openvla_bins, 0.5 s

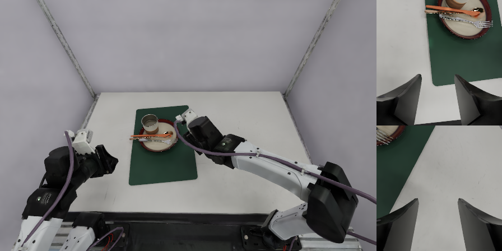R 64 46 756, -16 -26 95, 76 -65 -5, 61. L -288 124 692, 15 -36 92, 96 -17 -23, 47. Camera 796, -2 -62 -78

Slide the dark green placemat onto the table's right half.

132 118 173 105 69 93 104 125 158 170 107 111 155 34
